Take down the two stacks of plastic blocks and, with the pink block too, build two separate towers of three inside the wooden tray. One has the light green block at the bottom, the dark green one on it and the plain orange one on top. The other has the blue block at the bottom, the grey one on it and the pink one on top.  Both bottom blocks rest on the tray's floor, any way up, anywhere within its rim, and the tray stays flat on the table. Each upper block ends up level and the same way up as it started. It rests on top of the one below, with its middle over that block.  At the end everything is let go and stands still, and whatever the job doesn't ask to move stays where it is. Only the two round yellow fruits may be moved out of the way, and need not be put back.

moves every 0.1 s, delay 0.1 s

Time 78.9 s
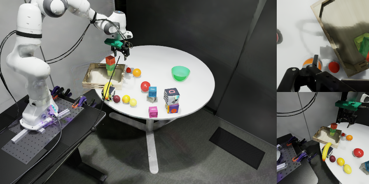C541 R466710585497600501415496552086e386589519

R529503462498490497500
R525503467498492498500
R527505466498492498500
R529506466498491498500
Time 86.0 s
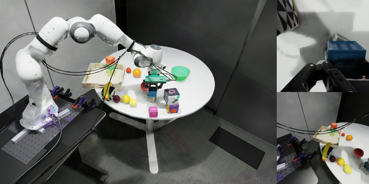C541 R524740528499600499400499505048e422616508

hold
hold
R495490504
R490480507
R479474513
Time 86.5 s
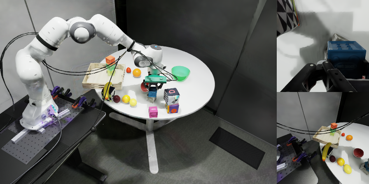C541 R524740528498600499400498504048e422615508

R467470518
R456470521
R456475516
R453478514498503499490
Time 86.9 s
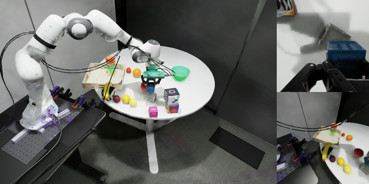C541 R519734534498600501400498502048e418610509

R452479512498503499490
R451480513498503498490
R458483508497502497490
R458483509497502497490
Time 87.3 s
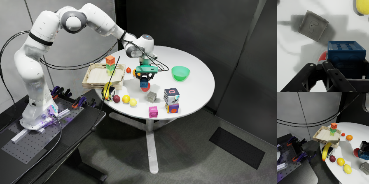C541 R508729541496600502400496503048e411603510

R457484509497502496490
R454484510497503496490
R461486507497502496490
R459486508497502496490
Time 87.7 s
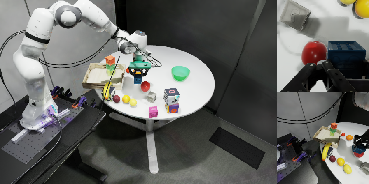C541 R497726548495600502400495503048e405597511

R458487509497502496490
R455487511497502496490
R462489508498502496490
R461490509498502496490
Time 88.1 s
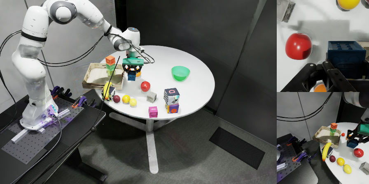C541 R486723554495600501400495503048e399592512

R460492510498502495490
R456493512498502495490
R462494510498502496490
R460496512499502496490
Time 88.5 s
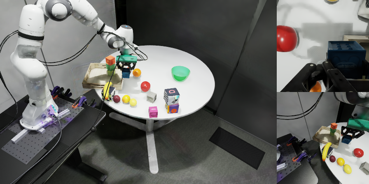C541 R475722559495600500400495503048e393588512

R460498512499502496490
R458500513499502495490
R464500510499502495490
R463504511499502496490
